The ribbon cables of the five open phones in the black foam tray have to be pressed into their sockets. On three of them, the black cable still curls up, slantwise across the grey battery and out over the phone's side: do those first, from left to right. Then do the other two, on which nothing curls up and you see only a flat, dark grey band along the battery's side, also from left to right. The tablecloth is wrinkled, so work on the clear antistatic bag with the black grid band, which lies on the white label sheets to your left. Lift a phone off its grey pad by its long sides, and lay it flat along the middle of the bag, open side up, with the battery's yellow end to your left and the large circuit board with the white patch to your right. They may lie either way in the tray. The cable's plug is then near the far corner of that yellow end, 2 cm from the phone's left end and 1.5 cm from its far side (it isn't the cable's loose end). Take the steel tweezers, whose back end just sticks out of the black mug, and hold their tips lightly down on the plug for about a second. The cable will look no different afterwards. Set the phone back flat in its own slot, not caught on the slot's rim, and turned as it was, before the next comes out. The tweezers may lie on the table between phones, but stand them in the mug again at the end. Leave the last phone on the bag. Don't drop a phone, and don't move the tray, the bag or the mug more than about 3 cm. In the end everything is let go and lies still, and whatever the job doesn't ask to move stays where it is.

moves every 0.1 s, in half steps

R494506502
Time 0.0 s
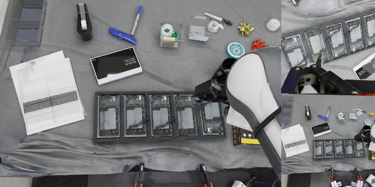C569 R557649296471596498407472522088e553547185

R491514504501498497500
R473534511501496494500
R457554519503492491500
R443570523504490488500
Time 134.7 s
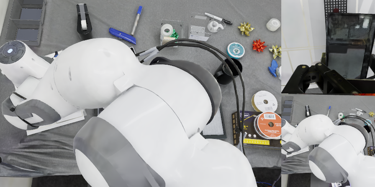C569 R430713318496600498521499402076e512577268

R507530514504484488490
R509526513505486489490
R509520513505488489490
R509510513506490491490
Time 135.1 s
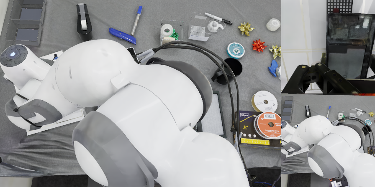C569 R429719318497600497526498404076e511582271

R509508513506492491490
R509506513508494490490
R510508515509494492490
R508508516509496492490
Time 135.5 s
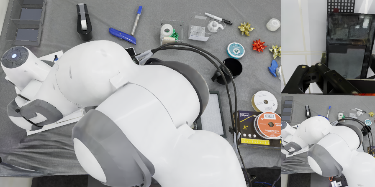C569 R430722318498600496528497404076e510584272

R507504514509496492490
R506498516507496493490
R506494516508496494490
R506492516508496494490
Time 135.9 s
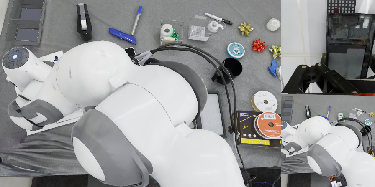C569 R430723318498600496528497404076e509584272

R504494514508496494490
R504494514508496494490
R505492511507498493490
R504492507506500494490
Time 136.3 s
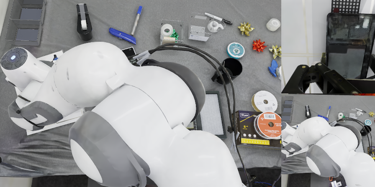C569 R430723320499600499530499405076e509585272

R504492502
R506492501
R509494499
R509494499
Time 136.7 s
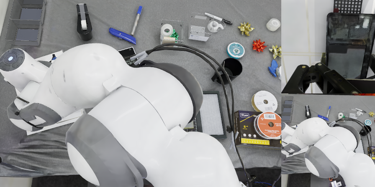C569 R430723320500600500530500404076e508585271

R508494497
R507494496
R504496495
R504498495
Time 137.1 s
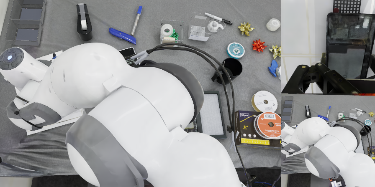C569 R430722321501600500529500404076e508584271

R501500494
R501502494
R501502494
R502502496
hold
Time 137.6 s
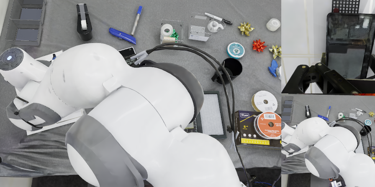C569 R431723320502600500529499404076e508584271

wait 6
R498504501
R498508501
R498510501
R498514501
R497512502499500503514
R497512502499500503511
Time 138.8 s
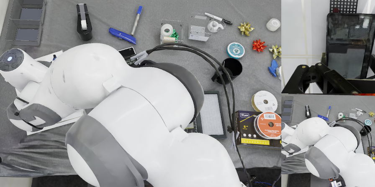C569 R431723319502600499529499404079e508584271

R496510505499500503511
R496510505499500503505
R496504505
R496498505
R501456504501502502500
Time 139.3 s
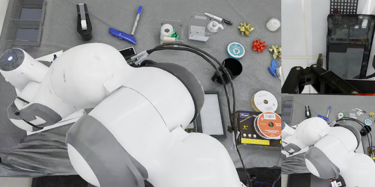C569 R431723320502600499529499404087e508583271

R508416504
R534408508500504500500
R567414506497506499500
R590434502496506498500
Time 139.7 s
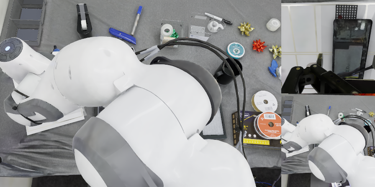C569 R434711324501600502526502403087e513576268

R601452500493506497460
R603462496493504497460
R597464498494502499460
R594464497494500499460
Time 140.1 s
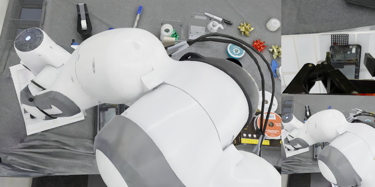C569 R450706327503600501522501402057e520569266

R591462499496500501469
R589460501496500501480
R588460502497502502490
R588460502
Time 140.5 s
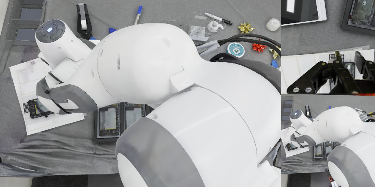C569 R464701329504600501519500402031e527563263

R586462503497502502500
R584462504
R584462504498502504500
R583462505
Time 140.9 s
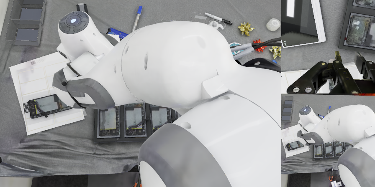C569 R478697332505600500517500401031e533558259

R585462506498502504500
R584462507
R584462507498500501500
R585462508498500501500
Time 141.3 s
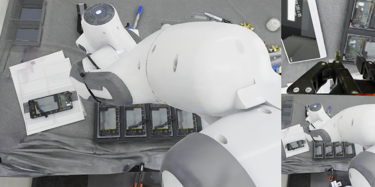C569 R491692334504600501514500401031e538555254

R587464507498502501500
R587466507
R589468508496502501500
R591472507
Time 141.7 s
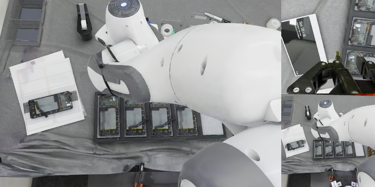C569 R503688337505600501511501401031e541552251

R589474508496502501500
R589478508
R589480508496502501500
R588484509
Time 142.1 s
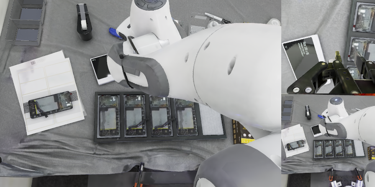C569 R520685340506600501508501400031e545551248

R589486510496502501500
R589490510
R587492512495502503500
R587494512
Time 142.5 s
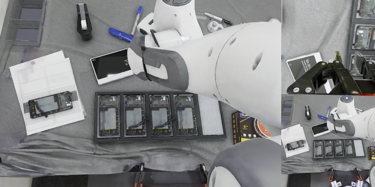C569 R534685342507600501505501400031e548550248

R587494514495502503500
R584494518
R584494521497502502500
R584494525
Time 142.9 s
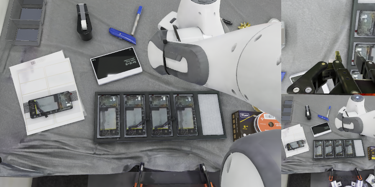C569 R549684344508600501503500400031e551550248

R584496528497502502500
R585498530
R586502532495500503500
R584506533495500503500
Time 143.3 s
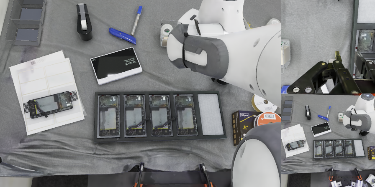C569 R563683346509600501500501400031e554551248

R585508534496502505500
R587508536496502505500
R587508536496502505500
R587508536496500505500
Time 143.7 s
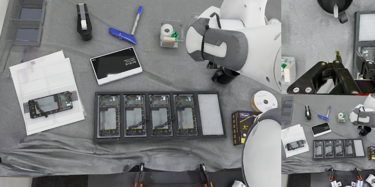C569 R578683349509600501497501400031e558553251

R584510535496500505500
R577510535496500505500
R559510530496500505500
R541522528494498506500
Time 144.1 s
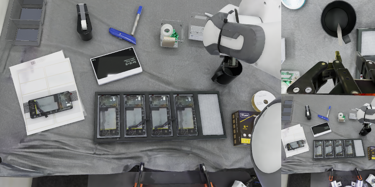C569 R590684352510600501495502400031e561555254

R526532524494498506500
R517538522496498505500
R513538520496496505500
R509528521499496506500
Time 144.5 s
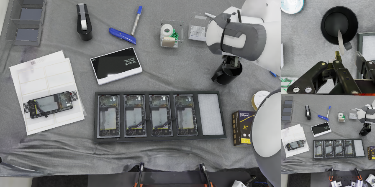C569 R592688352509600499494500400031e563557256

R507524522499496506500
R506524523
R504524521
R503528522
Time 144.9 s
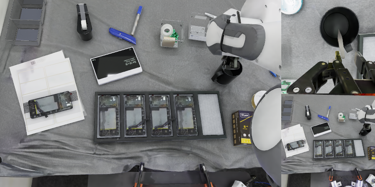C569 R593690352509600498494498400031e564558258

R503528522502496503500
R504522524502496503500
R504518524
R506512523
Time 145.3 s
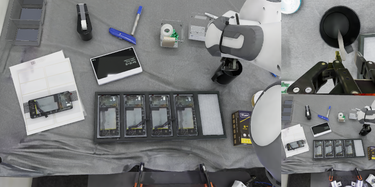C569 R593692352509600498494498400031e564559259

R504510524
R503508522
R503508522502496503500
R503508519
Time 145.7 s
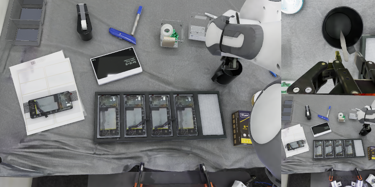C569 R593692353508600498494499400031e564560260

R502508513
R500506507
hold
hold
